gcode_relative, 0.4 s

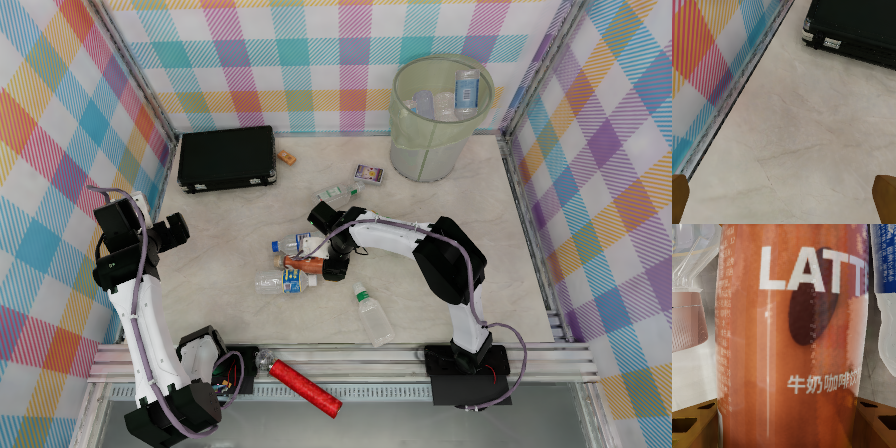R 248 25 34, 2 23 -97, 100 -7 0, 54. L 235 415 253, 65 29 -70, 42 -91 0, 91. Camera -159 -1 970, 50 1 -87, 0 -100 -2

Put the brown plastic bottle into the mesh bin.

T1 G91 G1 X1.7 Y-2.4 Z35.2 A3.9 B-3.0 C-0.5 S31.7
T2 G91 G1 X0.0 Y0.0 Z0.0 A0.0 B0.0 C0.0 S92.2
